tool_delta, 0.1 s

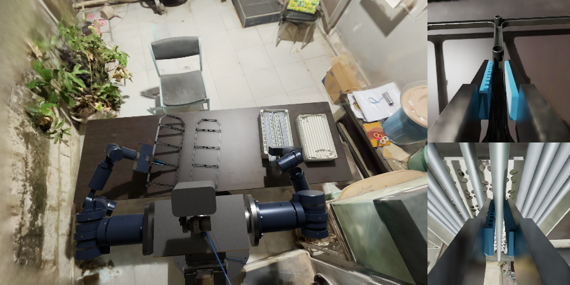R 379 1153 418, 0 88 47, -100 1 0, 8. L -342 1200 335, 64 77 -3, -11 5 -99, 11. Camera 1277, -1 93 37, 100 1 0

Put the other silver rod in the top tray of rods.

R502500503500501500492 L494504513500509499489
